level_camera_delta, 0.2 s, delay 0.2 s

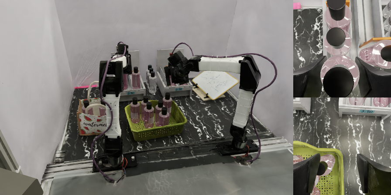R 158 562 1037, -16 59 79, 98 -3 22, 70. L -150 563 1168, -14 54 83, 99 0 16, 51. Camera 776, 0 54 84, 100 0 0

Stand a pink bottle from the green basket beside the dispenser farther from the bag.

R488488448505505502501 L489512540504498501458
